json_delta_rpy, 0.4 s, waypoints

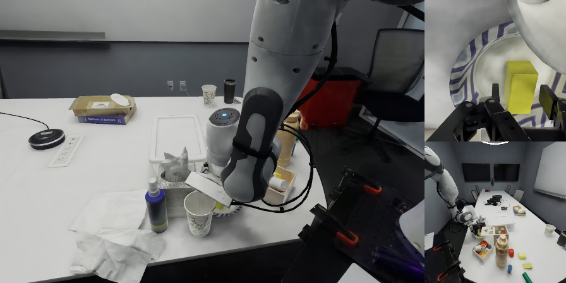R 482 119 38, 11 -19 -98, 97 21 7, 50. Camera 160 535 605, 56 -62 -56, -72 -69 4

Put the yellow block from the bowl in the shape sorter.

{"arm": {"position": {"x": 1.6, "y": -1.5, "z": -5.3}, "rotation": {"roll": 0.0, "pitch": -0.7, "yaw": 0.1}}}
